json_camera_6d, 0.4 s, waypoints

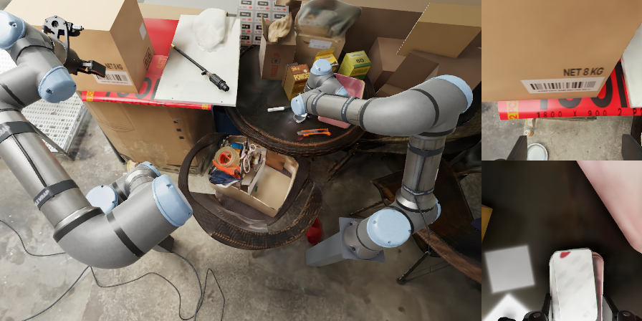R 318 -235 1314, -2 45 89, 59 73 -35, 49. L -488 -283 846, 1 -4 100, 99 10 -1, 88. Camera 1081, 2 -44 -90
{"right": {"position": [0.318, -0.235, 1.314], "rotation": [0.806, -0.522, 0.279, 0.591, 0.726, -0.350], "gripper": 0.049}, "left": {"position": [-0.488, -0.283, 0.846], "rotation": [0.100, -0.994, -0.040, 0.995, 0.101, -0.008], "gripper": 0.088}}

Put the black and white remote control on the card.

{"right": {"position": [0.319, -0.249, 1.287], "rotation": [0.806, -0.522, 0.279, 0.592, 0.726, -0.351], "gripper": 0.009}, "left": {"position": [-0.488, -0.283, 0.846], "rotation": [0.100, -0.994, -0.040, 0.995, 0.101, -0.008], "gripper": 0.088}}
